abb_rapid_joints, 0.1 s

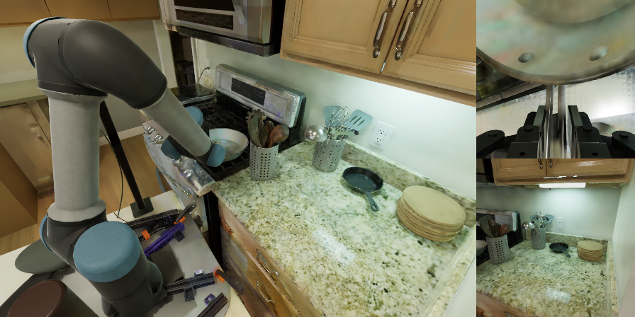R joints -155 -68 124 -171 -60 59, 398 466 95, 12 60 -79, -42 -69 -59, 15. Camera 72 -381 664, 47 65 -59, 81 -59 0
MoveAbsJ [-155.2,-67.8,124.4,-171.3,-60.3,58.8], vmax, fine, tool0;
g_MoveTo 15.0;

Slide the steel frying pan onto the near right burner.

MoveAbsJ [-155.0,-68.3,125.2,-171.5,-60.4,58.6], vmax, fine, tool0;
g_MoveTo 0.0;
